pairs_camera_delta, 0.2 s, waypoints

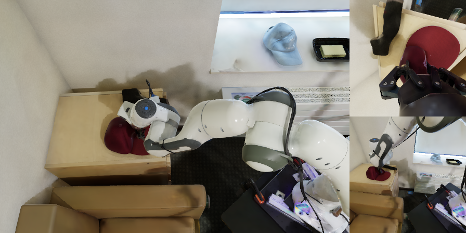R -177 43 1237, -24 20 95, 27 95 -14, 57. Camera 1196, 0 -46 -89

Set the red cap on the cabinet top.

position x=-7 y=+7 z=+6 rotation rx=-0.2 ry=-2.2 rz=-0.7 grip=-38
